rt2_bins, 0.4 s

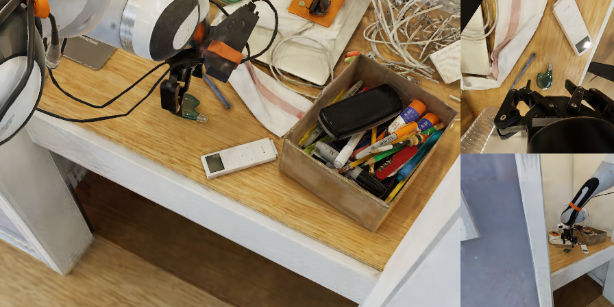R 626 43 54, -1 0 -100, -98 -20 1, 87. Camera 142 -358 893, 43 28 -86, 54 -84 0

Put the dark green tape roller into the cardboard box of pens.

0 128 133 114 129 128 125 2
